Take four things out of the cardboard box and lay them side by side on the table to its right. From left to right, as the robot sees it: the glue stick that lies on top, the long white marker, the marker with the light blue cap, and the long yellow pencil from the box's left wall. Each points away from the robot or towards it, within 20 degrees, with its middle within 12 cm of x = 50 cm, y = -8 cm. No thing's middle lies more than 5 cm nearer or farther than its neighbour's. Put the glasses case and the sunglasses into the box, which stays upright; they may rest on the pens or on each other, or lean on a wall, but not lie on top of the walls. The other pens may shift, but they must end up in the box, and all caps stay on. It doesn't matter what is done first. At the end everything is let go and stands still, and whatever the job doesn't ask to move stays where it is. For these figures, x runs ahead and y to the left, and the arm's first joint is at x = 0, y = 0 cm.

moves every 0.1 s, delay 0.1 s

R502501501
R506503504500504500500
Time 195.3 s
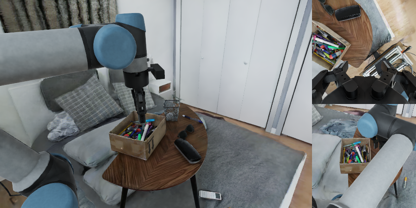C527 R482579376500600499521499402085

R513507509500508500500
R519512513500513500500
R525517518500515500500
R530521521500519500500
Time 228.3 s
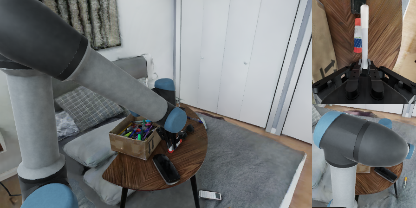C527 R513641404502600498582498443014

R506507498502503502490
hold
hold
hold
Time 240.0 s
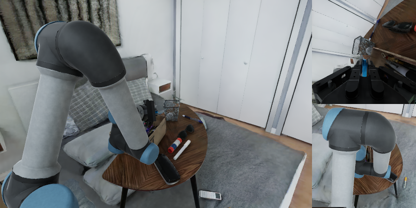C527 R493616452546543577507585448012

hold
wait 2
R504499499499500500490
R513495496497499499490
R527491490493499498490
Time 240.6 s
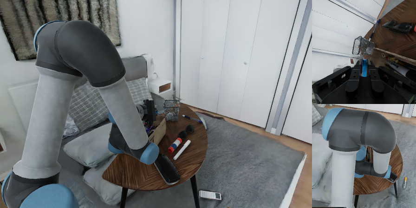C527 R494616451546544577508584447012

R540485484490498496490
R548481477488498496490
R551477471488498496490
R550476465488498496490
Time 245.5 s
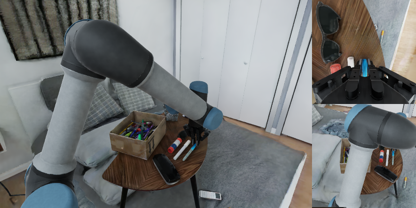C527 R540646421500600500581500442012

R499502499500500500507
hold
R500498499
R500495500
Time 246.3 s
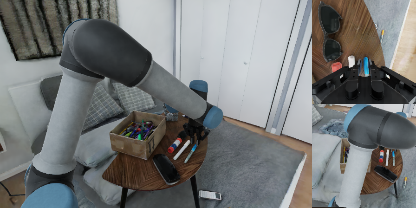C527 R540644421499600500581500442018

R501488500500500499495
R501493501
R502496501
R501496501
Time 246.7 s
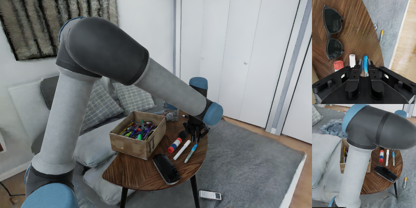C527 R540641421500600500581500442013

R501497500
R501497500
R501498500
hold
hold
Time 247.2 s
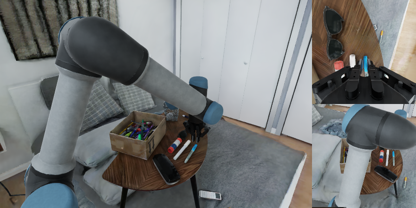C527 R540641421500600500581500442013

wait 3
R490488508501500501500
R463459528504498504500
R428423549507496508500
R400400555509495510500
R430432535506497507500
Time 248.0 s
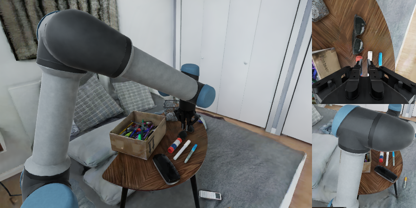C527 R519618435492599506583510445013

R434441523505497506500
R452459514503498504500
R459465512503498503500
R489491504
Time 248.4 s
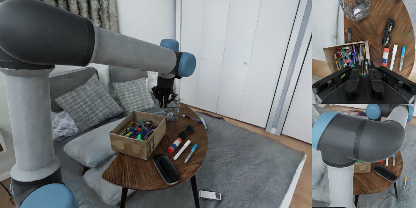C527 R499601441487598511584517448013

hold
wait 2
R477520515502498505500
R424561541507494515500
R373594555510490524500
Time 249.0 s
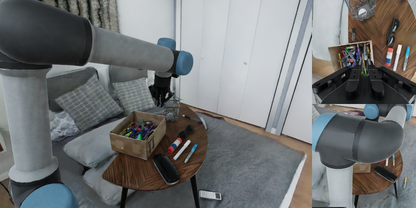C527 R491608447480597514584524451013

R402570537507493518500
R430546517504495513500
R473518504501499505500
R478515503501499504500
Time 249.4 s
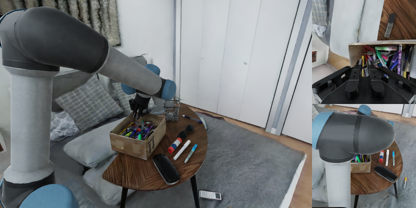C527 R460629458460590519580544460013

R499502500
R499502500
R499502499
R499502499
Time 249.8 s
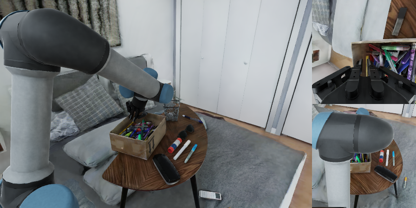C527 R460629458460590519580544460013

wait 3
R499505500
R499509501
R498512501
R498512501
R497510500
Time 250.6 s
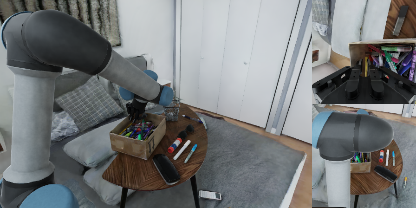C527 R459632458460590519580544460013

R498508500
R498506500
R499504500
R499503500
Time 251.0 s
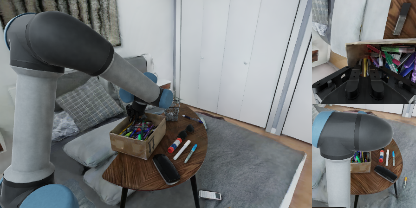C527 R459634458460590519580544460013

hold
R499501500499500500487
R499499500499500500487
R500499500500500500488
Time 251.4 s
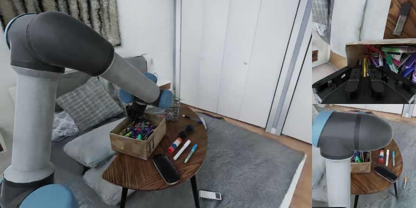C527 R459635458460590519580544460007

R501498500500500500494
R501496500500500500493
R501494500500500500493
R501490501
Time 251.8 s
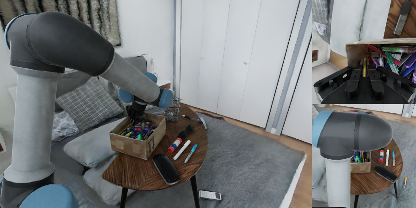C527 R459634458460590518580544459007

R502486502
R503483502
R503483502
R503482502
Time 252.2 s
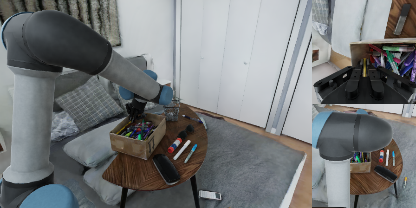C527 R459630458460590518580544460007

R503482503
R503487502
R502493501
R501496501
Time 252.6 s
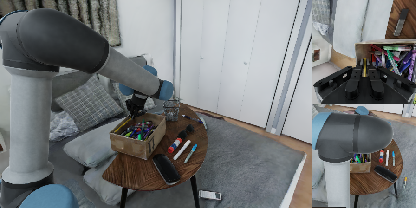C527 R459627459460590518580544460007

R502496501
R502497501
R501497500
R501498500
hold
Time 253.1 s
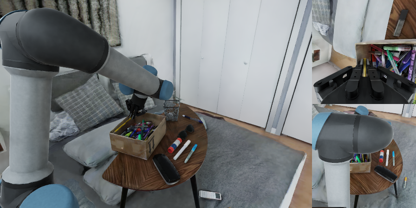C527 R459626459460590519580544460007

hold
hold
R532495495499501496493
R599483479496505487493
R657469456493508480493
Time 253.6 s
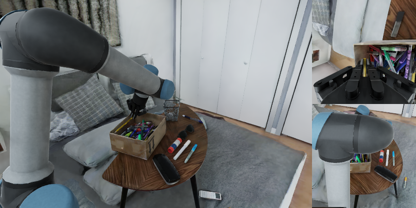C527 R471624457465592518582539458007

R616476463495506485494
R578481467496504490494
R529493486498501496494
R523494489498501497494
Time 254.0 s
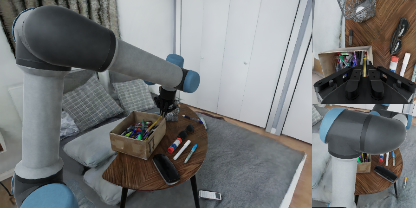C527 R508616444482597514584523450007

hold
hold
hold
R529518490498502496494
R589557460492505489494
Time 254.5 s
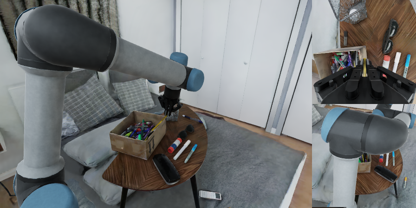C527 R509617443483598513584522450007

R582553462493505490494
R601569439489506489493
R578557443491505491494
R565549451492504493494
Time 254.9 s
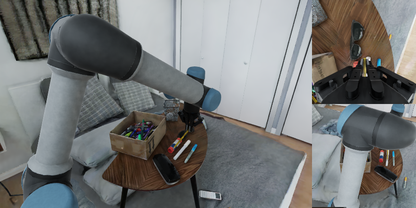C527 R545640423498600502582503442007

R517515484498501498493
R499502499
R499502499
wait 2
R500507500
R500511500
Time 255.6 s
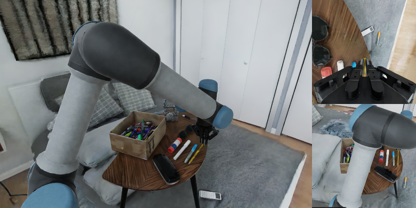C527 R550644419500600500581500441007

R500511500
R499507500
R499506500
R499506500
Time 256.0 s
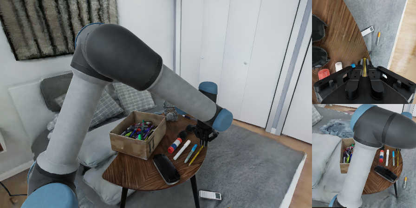C527 R550647420500600500581500441007

R499505500
R499504500500500500514
R499504500500500500507
R499504500500500500507
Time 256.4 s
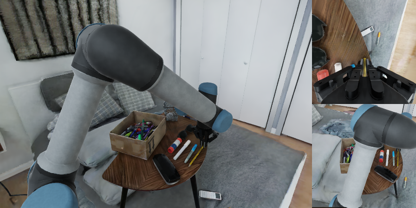C527 R550648420500600500581500441017

R499503500
R499500500
R499497500
R499492500
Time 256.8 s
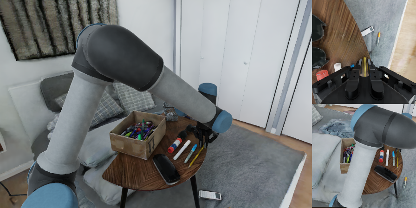C527 R549648419500600500581500441014

R500488500
R501485500
R501485501
R501484501500500500540
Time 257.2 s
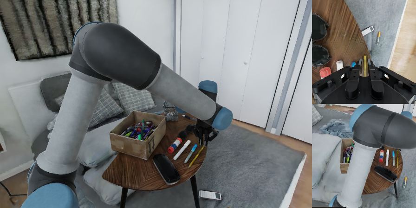C527 R549644419500600500581500442014

R501484501500500500540
R501488501500500500540
R501493501500500499540
R501497501500500499540
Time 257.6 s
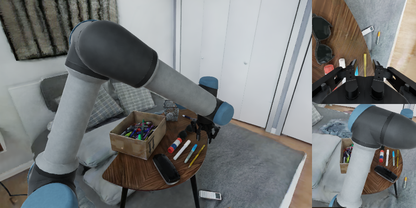C527 R549641419499600500581500441054

R501497501500500499528
R500497501500500500515
R500497501
R500498501
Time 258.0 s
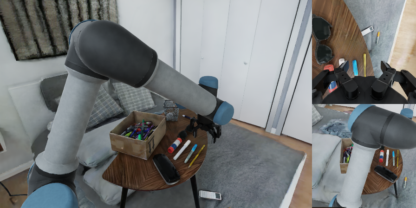C527 R549640419500600499581500441082

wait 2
R498499499500499500500
R493498495500495500500
R485497488500489500500
R476496481500483500500
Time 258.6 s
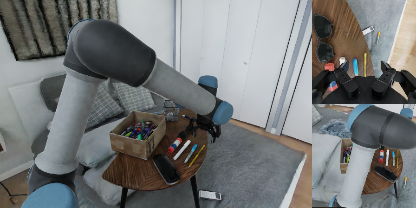C527 R547639418500600500584500446082

R469496475500479500500
R463496470500475500500
R458497467500472500500
R455499464500470500500
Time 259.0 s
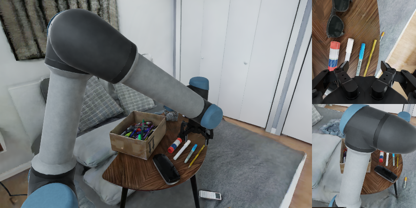C527 R534637408500600500596500474082

R452501463500470500500
R452503463500470500500
R452504465500471500500
R455505467500472500500
